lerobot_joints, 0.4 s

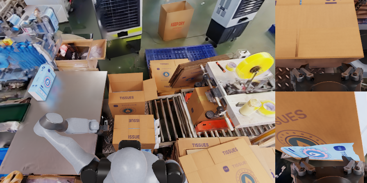R joints -108 59 12 121 40 -20 2, 218 -77 162, 56 47 -68, 21 -88 -43, 89. L joints 117 42 -39 -115 -57 4 18, 325 196 267, 0 -40 -92, -100 -2 1, 90. Camera -114 -41 1619, 57 2 -82, 2 -100 -1
{"right_j1.pos": -108.1, "right_j2.pos": 58.8, "right_j3.pos": 12.2, "right_j4.pos": 120.6, "right_j5.pos": 39.8, "right_j6.pos": -20.3, "right_j7.pos": 1.5, "right_grip.pos": 99, "left_j1.pos": 116.7, "left_j2.pos": 42.2, "left_j3.pos": -39.1, "left_j4.pos": -115.3, "left_j5.pos": -56.9, "left_j6.pos": 3.7, "left_j7.pos": 17.8, "left_grip.pos": 100}

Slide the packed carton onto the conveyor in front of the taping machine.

{"right_j1.pos": -106.0, "right_j2.pos": 66.2, "right_j3.pos": 9.7, "right_j4.pos": 119.2, "right_j5.pos": 41.4, "right_j6.pos": -23.1, "right_j7.pos": 7.4, "right_grip.pos": 100, "left_j1.pos": 118.1, "left_j2.pos": 42.0, "left_j3.pos": -42.2, "left_j4.pos": -116.9, "left_j5.pos": -58.0, "left_j6.pos": 5.4, "left_j7.pos": 16.4, "left_grip.pos": 100}
